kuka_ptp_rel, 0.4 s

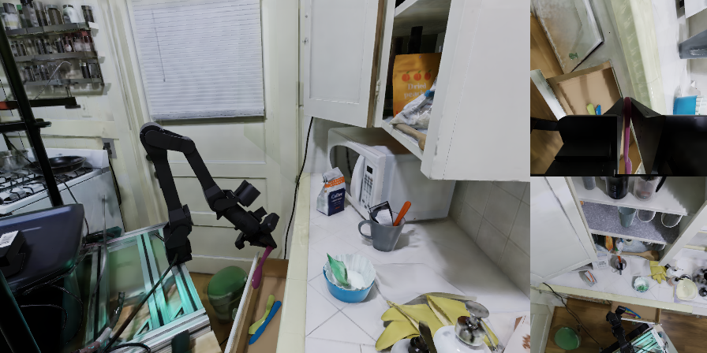R joints -6 85 14 21 20 -48, 274 -87 -3, 57 -40 -72, 35 -67 65, 5. Camera -73 -691 510, 45 82 -36, 87 -50 -4

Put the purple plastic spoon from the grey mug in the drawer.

PTP_REL {A1 -6.32, A2 8.27, A3 -2.58, A4 13.27, A5 -8.87, A6 2.89}
GRIP(0.0)
